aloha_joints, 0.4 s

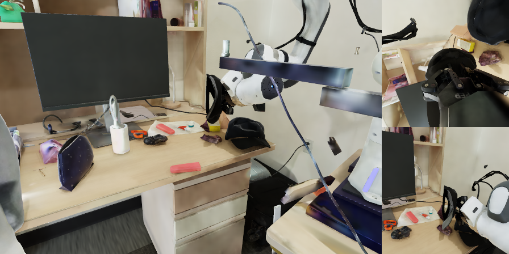R joints -12 8 28 -149 -132 124 76, 558 39 199, 86 -38 -34, -27 23 -93, 31. Camera -75 752 446, 70 -61 -37, -65 -76 0
[-0.212, 0.147, 0.494, -2.596, -2.306, 2.161, 1.332, 0.35]

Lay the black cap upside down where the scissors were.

[-0.207, 0.249, 0.523, -2.549, -2.391, 2.064, 1.766, 0.00]
